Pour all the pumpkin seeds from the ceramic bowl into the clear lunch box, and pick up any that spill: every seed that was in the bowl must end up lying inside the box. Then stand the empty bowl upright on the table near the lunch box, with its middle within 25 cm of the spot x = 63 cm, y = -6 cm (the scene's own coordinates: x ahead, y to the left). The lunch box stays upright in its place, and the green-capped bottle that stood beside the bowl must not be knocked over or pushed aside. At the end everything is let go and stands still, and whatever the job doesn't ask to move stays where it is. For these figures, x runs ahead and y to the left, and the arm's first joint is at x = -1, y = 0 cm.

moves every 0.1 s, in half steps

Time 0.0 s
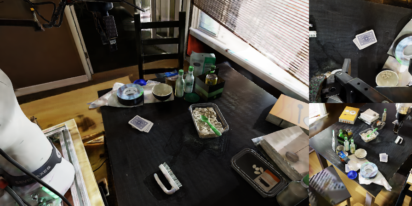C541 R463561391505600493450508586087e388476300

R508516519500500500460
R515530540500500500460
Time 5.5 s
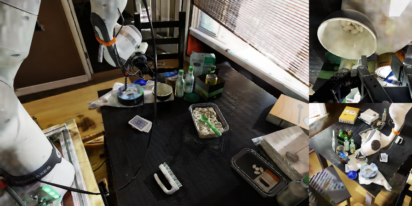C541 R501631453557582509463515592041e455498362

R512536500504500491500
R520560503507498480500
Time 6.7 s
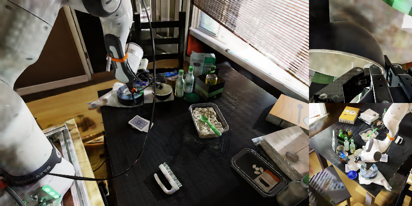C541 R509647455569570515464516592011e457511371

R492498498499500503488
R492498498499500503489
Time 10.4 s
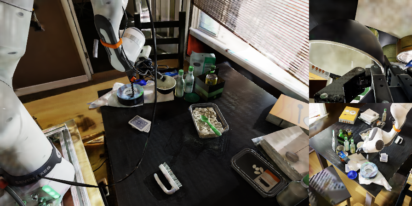C541 R514627445568573510472513595009e454496359

R562460443511530512491
R563466445515534515491
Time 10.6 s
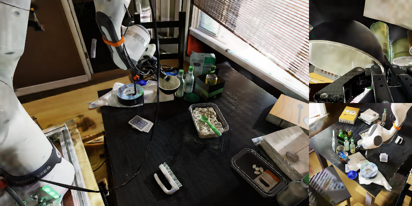C541 R518625442567574508477511597009e455494357

R564472447520538519491
R567476452520540521491
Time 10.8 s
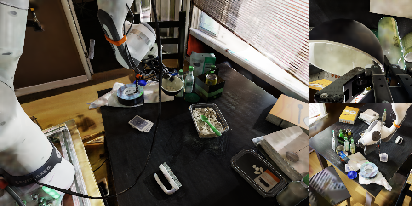C541 R524623438562578504490503599009e457493354

R567478456523540522491
R566482459523538522491
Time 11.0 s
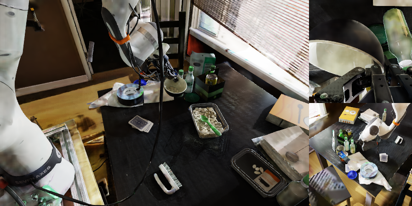C541 R530622434558582502501497600009e459493352

R564486463524538523491
R564488463523538526491
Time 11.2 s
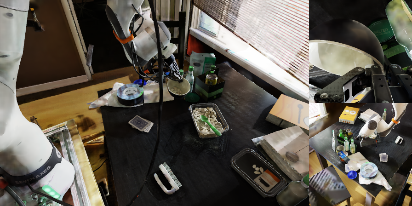C541 R535621431553585501513491599009e461493349

R560492465523536526491
R560496467524534528491
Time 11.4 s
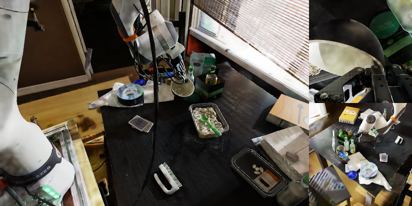C541 R540620428547588501523486596009e463493347

R554502470524534530491
R554508473523534533491
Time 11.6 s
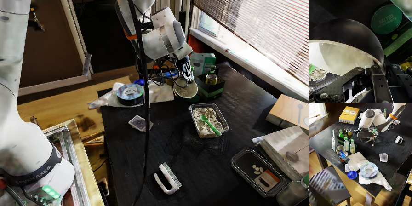C541 R545619425540592503534483593009e466494344

R555512475524532535491
R556514476525532537491
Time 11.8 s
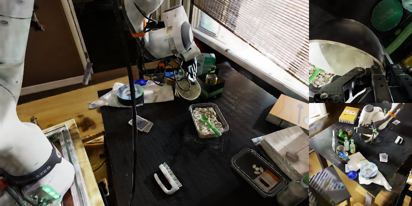C541 R549619422532595505544480588009e469495340

R556518476523530538491
R555520475524528539491
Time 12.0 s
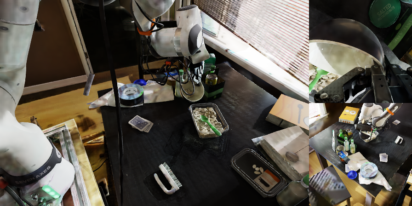C541 R554620419524597510552479582009e473497337

R551522472521528543491
R549522473522526545491
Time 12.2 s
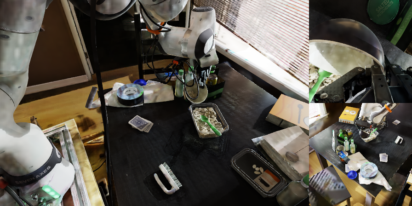C541 R558621416515598514561479577009e477500333

R541520475524522544491
R536518478528518542491
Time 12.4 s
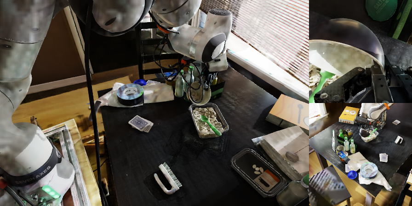C541 R562622413507598520567481572009e481504329

R523514480536510537491
R513510482543504533491
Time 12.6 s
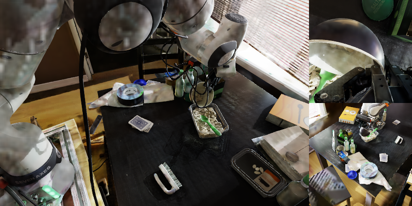C541 R565622411500596529571480568009e484507323

R504506482548500529491
R501502481551498527491
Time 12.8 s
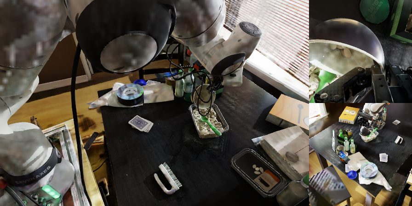C541 R566623409495593537572478566009e487510318

R499500482553498526491
R498498483553498526491
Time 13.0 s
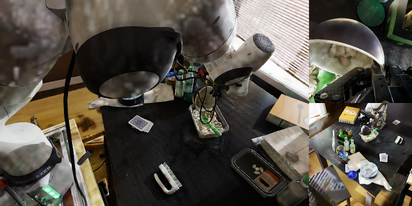C541 R568623406490585551573472562009e489515308

R497496486553498526491
R498494488554498528491
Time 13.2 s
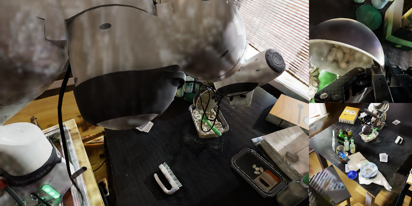C541 R568623403485578561575468558009e491520301

R498488492556498527491
R500484496556496527491
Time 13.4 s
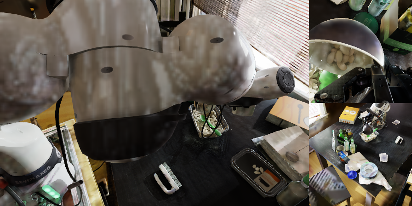C541 R568623400481568571577465554009e492526294

R500478496557496526491
R503474496557498526491
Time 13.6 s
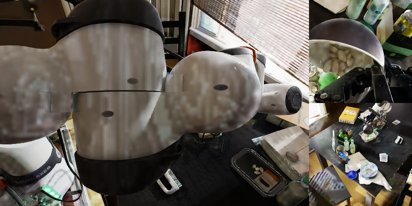C541 R569622399478557579578462549009e492532289

R504468495558498527491
R503464494558498527491
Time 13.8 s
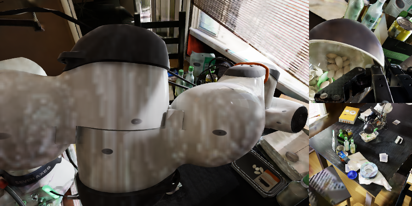C541 R570621397475545586580460544009e493539286

R505462493558496527491
R504462491557496526491
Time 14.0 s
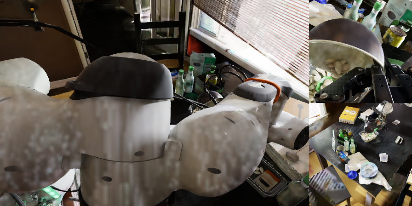C541 R570619395473532591582459539009e492546283

R504470498543496520491
R500478504527498515491
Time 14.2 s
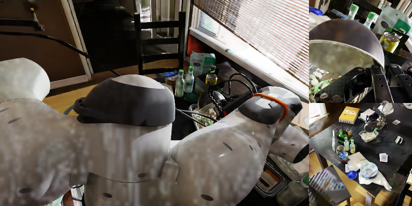C541 R571618394473521594584458534009e492552282

R495482512515496510491
R488480516508494507491
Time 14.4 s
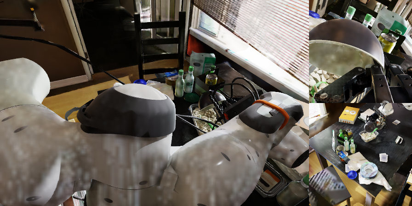C541 R572618394473518595585458532009e492554282

R487480514504494507491
R486482512504494507491
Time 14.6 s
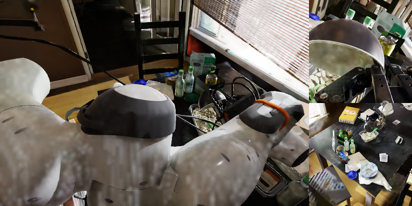C541 R572616395472517595584457532009e492555282

R487490509501496506491
R492496507499496507491
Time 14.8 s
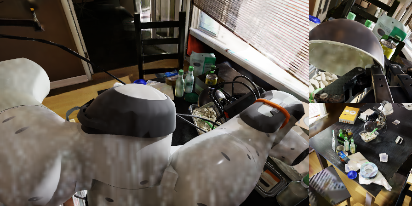C541 R571615395471516594584457533009e492555283

R496500505498498505491
hold
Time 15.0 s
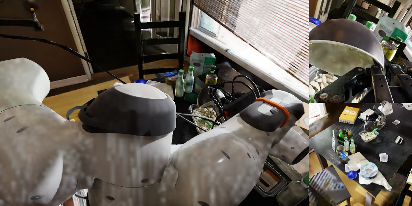C541 R570615396470515594584459534009e493555283

R502504499
R501504497
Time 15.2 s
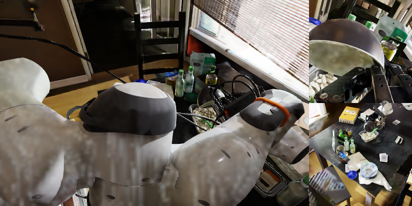C541 R570615396470515594585459534009e493555283

R501504497
R499504498
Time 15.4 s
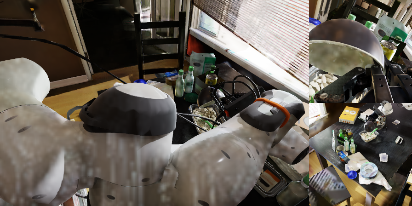C541 R571615396470515594585460534009e493555283

R497504499
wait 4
R490502503491500496491
R481502506484498491491
R466504512469498481491
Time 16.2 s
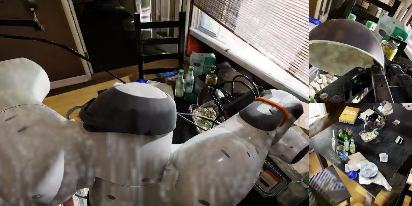C541 R570615396470516594585460534009e493555283

R451506515455496472491
R438506511444494469491
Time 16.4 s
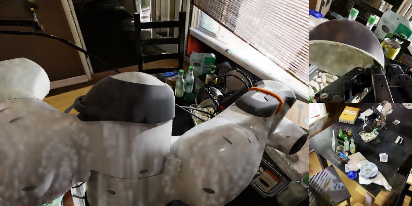C541 R568616400471526592582457538009e493548283

R429506504439494467491
R427510496436494467491
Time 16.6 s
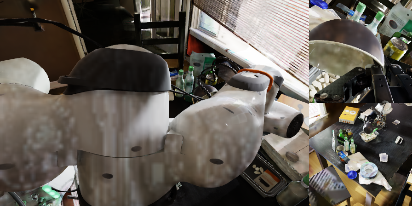C541 R565615402472538588578456544009e492540284

R425516493436496467491
R426520490435496465491
